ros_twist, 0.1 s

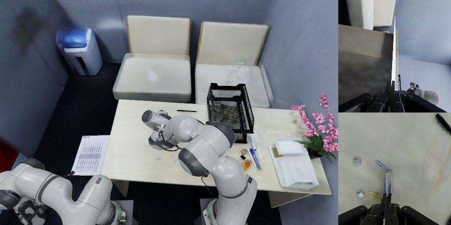R 476 -43 58, 18 -37 -91, 39 -82 42, 3. L 258 586 -52, 76 -63 12, 2 21 98, 2. Camera -143 -1 1271, 54 -3 -84, -2 -100 2

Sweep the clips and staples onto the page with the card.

right_twist: {linear: {x: -0.043, y: 0.093, z: -0.001}, angular: {x: 0.00, y: 0.00, z: 0.00}}
right_gripper: {position: 0.000}
left_twist: {linear: {x: 0.000, y: 0.000, z: 0.000}, angular: {x: 0.00, y: 0.00, z: 0.00}}
left_gripper: {position: 0.000}
